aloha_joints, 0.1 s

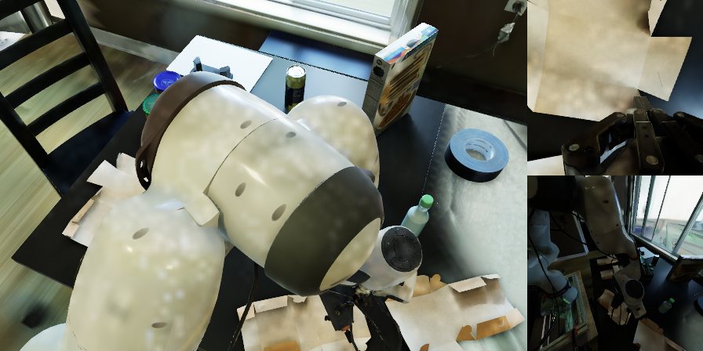R joints -30 30 -2 -137 60 164 -37, 386 -262 37, 19 14 -97, 76 60 23, 2. Camera 0 -175 955, 56 14 -81, 24 -97 0
[-0.530, 0.532, -0.035, -2.387, 1.041, 2.871, -0.650, 0.03]

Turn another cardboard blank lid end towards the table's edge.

[-0.386, 0.555, -0.057, -2.332, 0.831, 2.804, -0.622, 0.00]
